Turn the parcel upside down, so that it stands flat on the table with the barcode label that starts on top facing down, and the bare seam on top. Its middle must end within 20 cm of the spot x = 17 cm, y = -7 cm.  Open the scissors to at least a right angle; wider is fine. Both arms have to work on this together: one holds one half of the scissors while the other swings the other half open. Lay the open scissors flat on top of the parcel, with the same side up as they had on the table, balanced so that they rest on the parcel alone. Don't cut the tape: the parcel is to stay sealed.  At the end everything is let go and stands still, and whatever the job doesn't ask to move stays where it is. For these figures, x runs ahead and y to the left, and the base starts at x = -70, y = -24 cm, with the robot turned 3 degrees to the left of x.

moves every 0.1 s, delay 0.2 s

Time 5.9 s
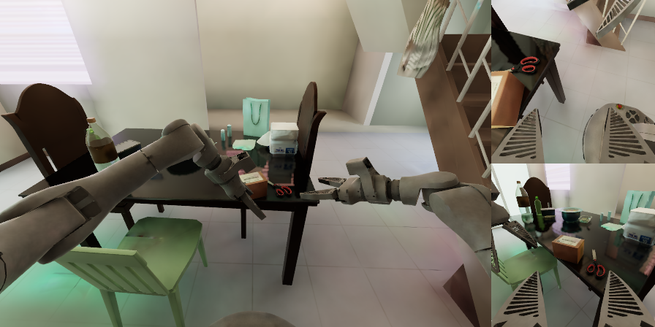C531 R558613396438546564572500570118e599596263 L510628387555582516529499404118e413555310 E500530

B522501502
B522502502
B522502502
B522502502
B522502502
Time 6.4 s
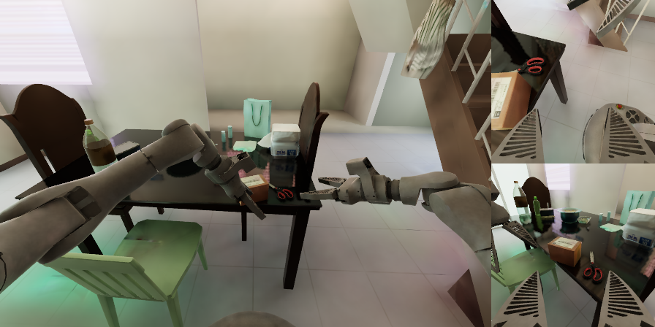C531 R558611400439546565573500569118e597594267 L510626392555582515528499404118e412553316 E500530

B522501502
B522501502
B522501503
B522501502
B522502502
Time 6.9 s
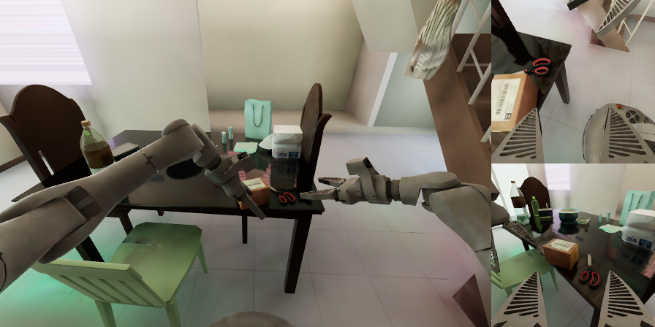C530 R558609399437546563571500570118e600591266 L510623389555582516530499405118e414551310 E500530

B522502502
B522502503
B522502502
B522501502
B522501502
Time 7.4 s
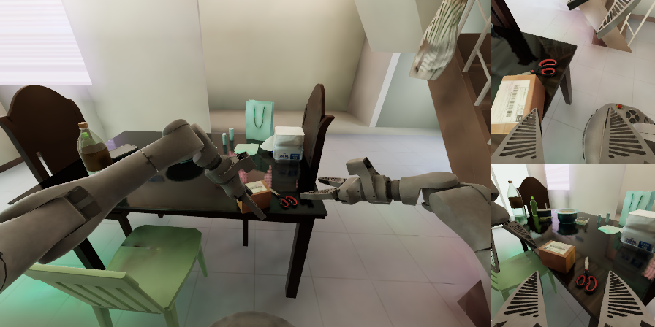C530 R560608397438546563571500570118e602590264 L512622387555582516529499404118e416549309 E500530

B523501502
B523501502
B523502503
B522502503
B522502502
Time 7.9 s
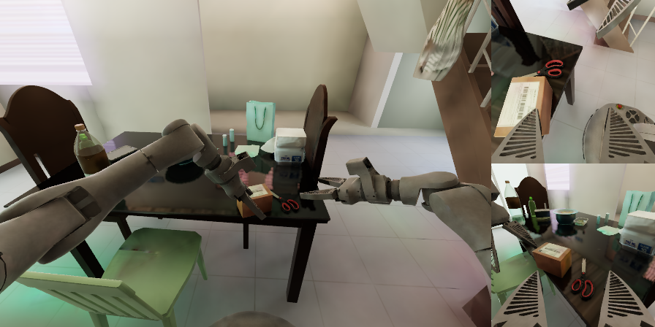C530 R557612397438546564572500569118e596594263 L508626388555582515528499404118e411554311 E500530

B522502502
B522501502
B522501502
B522501502
B522501502
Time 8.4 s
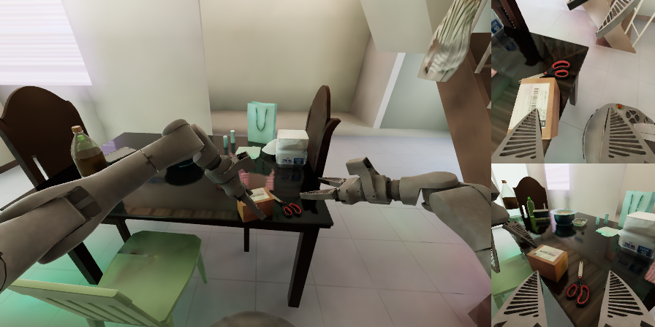C530 R562610398437546563571500570118e604593265 L514625388555582516530499405118e418552309 E500530

B522502502
B522502502
B522502503
B522502502
B522501502
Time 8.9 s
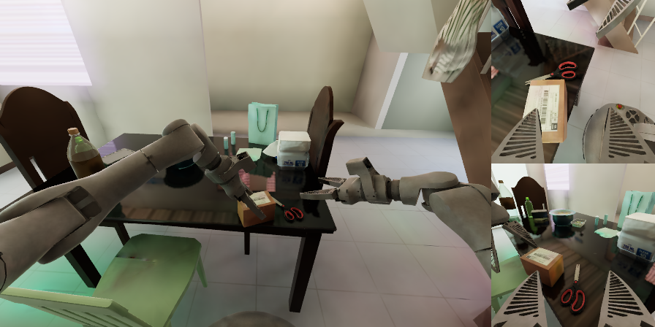C531 R558613394438546564572500570118e598596260 L509628384555582516529499404118e413555307 E500530

B522501502
B522501502
B522501502
B523502503
B523502503
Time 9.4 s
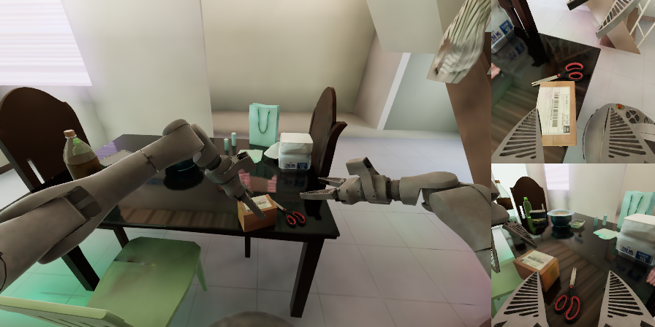C531 R558612398438546564572500570118e598594265 L510626389555582516529499404118e413554311 E500530

B523502502
B522502502
B522501502
B517501502
B512501501
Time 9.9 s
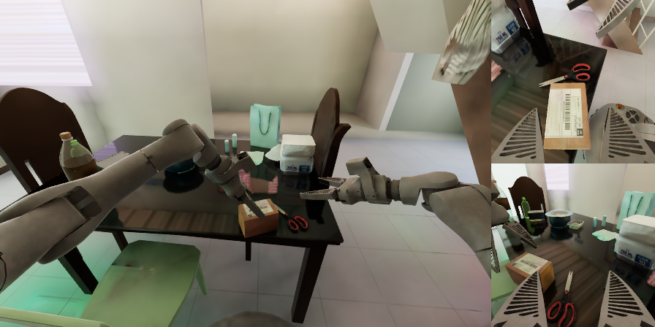C530 R561608396437546563571500570118e602591263 L512623386555582516530499404118e417550308 E500530

B507501501
hold
hold
hold
hold
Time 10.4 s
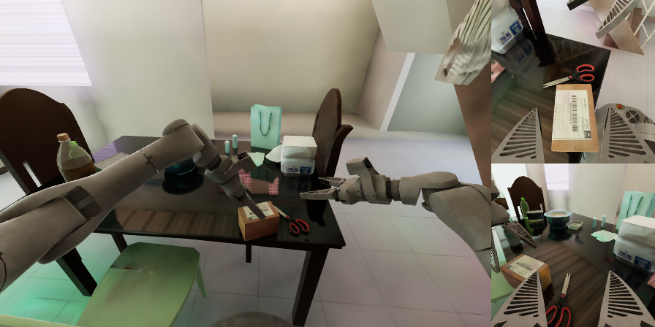C530 R560614400438546564572500569118e600597266 L512629391555582516529499404118e415556313 E500530

L502503500
L504507500
L506509500
L505510499
L505510500
L505510500
L505510500
L504509501e504499503
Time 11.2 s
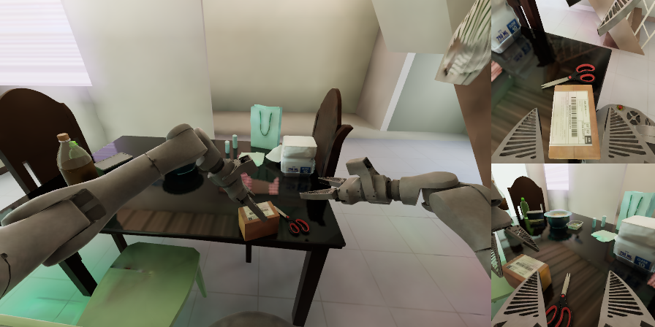C530 R560614400438546564572500569118e600597266 L514632391555582516529499404118e417558314 E500530

L504510501e505499503
L505507502
L506507502
L506508501
L505508501
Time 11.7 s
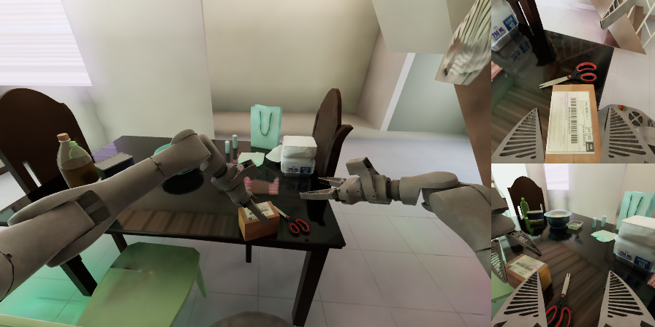C530 R560614400438546564572500569118e600597266 L516637391555582516529499404118e418559314 E500530

L504507501
L503506501
L503506501
L503507500
L503507500
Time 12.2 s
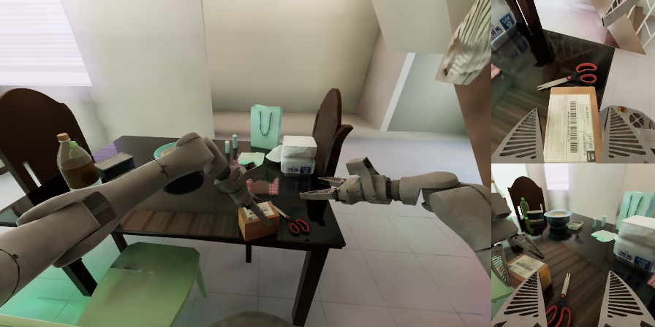C530 R560614400438546564572500569118e600597266 L518639392555582516529499404118e420560315 E500530

L502506500
L501503501
L500502500
hold
hold
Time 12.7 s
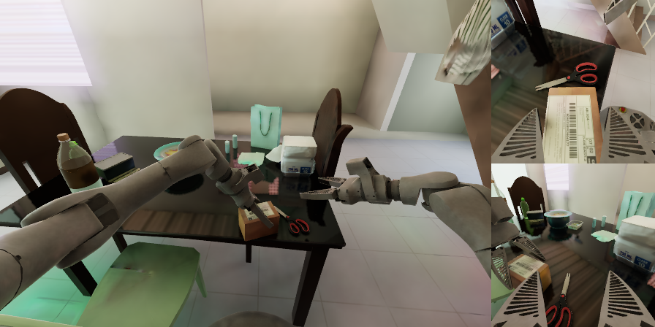C530 R560614400438546564572500569118e600597266 L519641392555582515529499404118e421560315 E500530

L500501501500501501460
L500501500500501501460
L501499500500500500470
L500499500500500500477
L499500501500500500477
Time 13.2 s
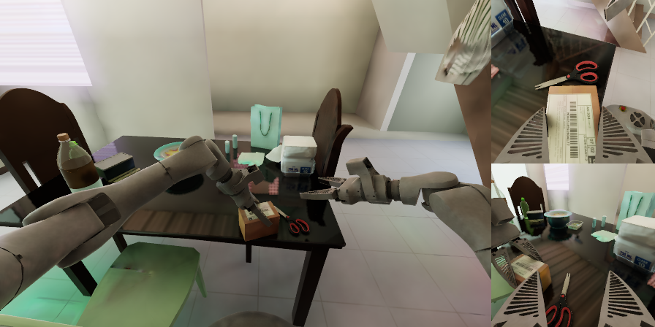C530 R560614400438546564572500569118e600597267 L519642392555582515528499404094e422560315 E500530

L499500500500500500477
R499500500499500501500 L500496500
R498500500498501502500 L500493500
R495500500495501506500 L499487501498499499490
R492500500493502508500 L498483503497497497490
R490501501491503510500 L498483504495494494490
R489501501490503511500 L497487503492493491490
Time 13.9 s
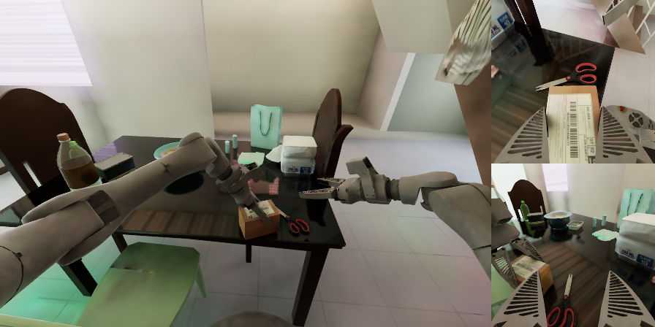C530 R559614400437545563573507568118e599597268 L519638392555582515529498404094e422559315 E500530

R489501502490503511500 L496493502489491490490
R488501502490503511500 L496497502489490489490
R488501501490503512500 L497498502488490488490
R489501502490504511500 L496500502488490488490
R490500502490504511500 L496498502488489488490
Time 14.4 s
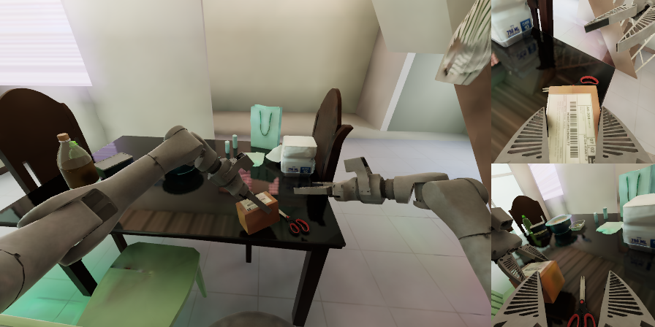C530 R554615400431543558572532562118e595597274 L517632396566574513541479411094e420560314 E500530

R488500502490503512500 L497498501488489488490
R489501502490503512500 L496499502488490488490
R489501502490504511500 L497498502488490488490
R488500501490504511500 L497496502488490488490
R487500501490503512500 L497497502489490488490
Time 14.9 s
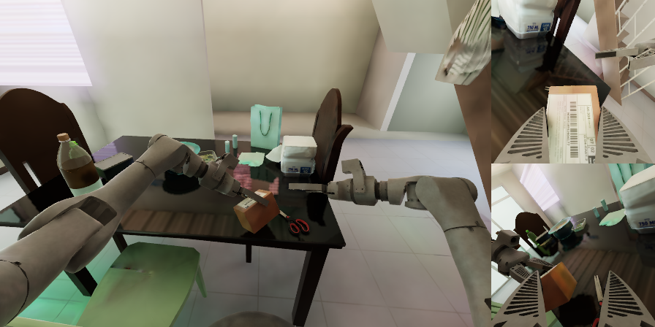C530 R549615401426538555566557549118e589597281 L514630399579560514550451428094e419565311 E500530

R488501501489503512500e493497510 L497498503489490488490
R488501501489503511500e494497510 L497498503488490488490e498505496
R491502501490503510500 L497497503488490488490e497504496
R488501501490503511500 L495496505489489488490
R487501501490503512500 L495497504488489488490
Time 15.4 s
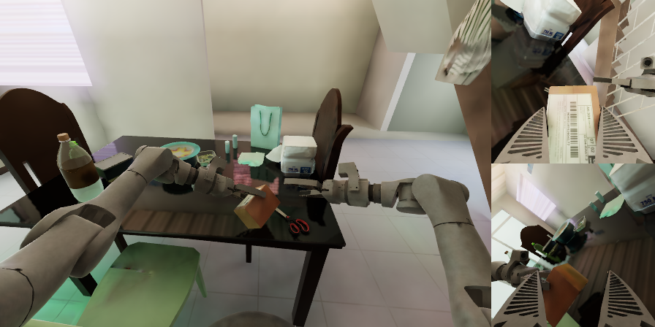C530 R544615401422534553557575535118e585596285 L512628401586547518549431446094e419568309 E500530

R490503501489503511500 L498498501488490488490
R492504501489503510500 L498497502488490488490
R492506500489503510500 L498497502488490488490
R490505500490503510500 L498497502488490487490e499510491
R489505499490503510500 L499497501489491487490e498510490
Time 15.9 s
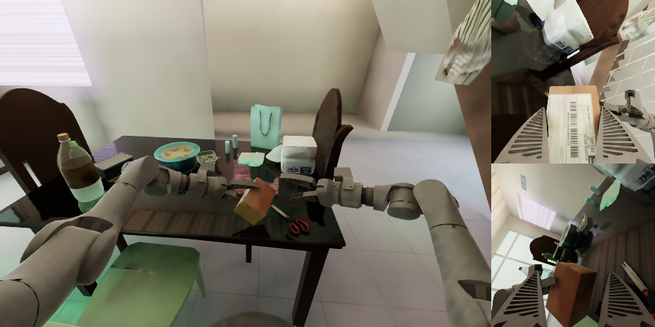C530 R539615402419526553541590518118e584595288 L508625405590534528542414470094e419573305 E500530

R488504500490503511500 L494499504489490489490
R489504500489503511500 L495497504489490488490
R488503499489502511500 L500496501488491487490
R489503500490502511500 L500497502488490487490
R489503500491503510500 L502496501490491488490e505518483
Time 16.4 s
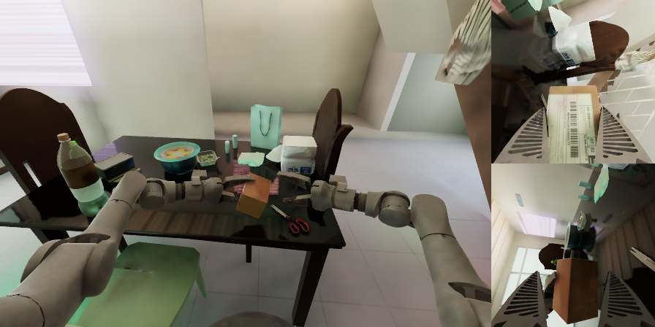C530 R534616403418520553523597499118e581596288 L505622408589521540526404494094e420580300 E500530

R489502499492502508500e498505493 L503497498492493490490e502513485
R490503498493501507500e505505490 L494502502493493494490
R501509500495502502500 L496501502496496496490
R500507500496502502500 L501498501496497495490
R495504499495501504500 L499495503495496494490
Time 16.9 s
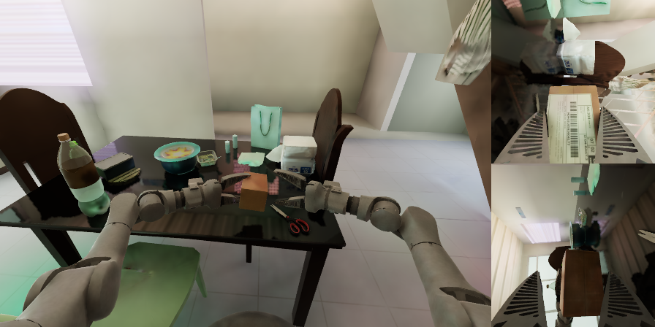C530 R529615403417514554508599486118e580597287 L504621409586515549511401511094e423588293 E500530

R494503499495501506500e507503491 L499496503495495493490e499506490
R495503499496501505500e511503490 L501496501496496494490e495504491
R502506500496502502500 L494503502496496497490
R501504500 L496501501498498498490
R498504498
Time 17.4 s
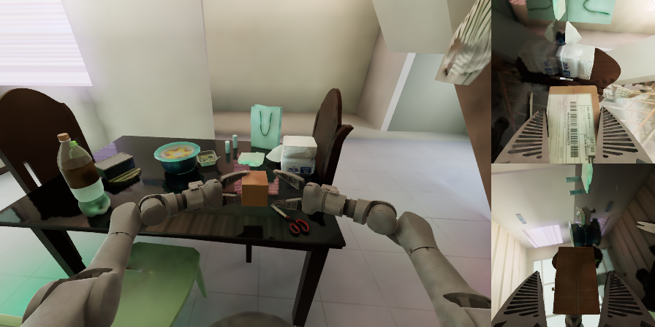C530 R527616403417511555500598479118e581598284 L504620410584511554501402518094e424591290 E500530

R498502498 L500496501
R498502498 L500496501
R498502499 L500496501
R499502499 L500497501
L500498501
